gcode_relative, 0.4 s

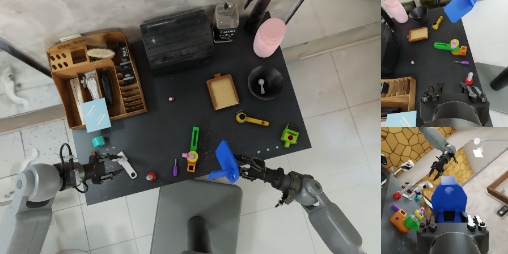R 439 -33 183, 23 97 9, 58 -21 79, 54. L 375 343 213, 24 -50 -83, -95 -28 -12, 41. Camera 421 114 1150, 12 1 -99, 14 -99 1

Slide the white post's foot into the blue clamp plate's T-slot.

T1 G91 G1 X-4.2 Y-7.9 Z-14.4 A-19.4 B-19.0 C4.3 S39.6
T2 G91 G1 X-14.2 Y65.2 Z-59.8 A-1.9 B4.0 C22.5 S41.6
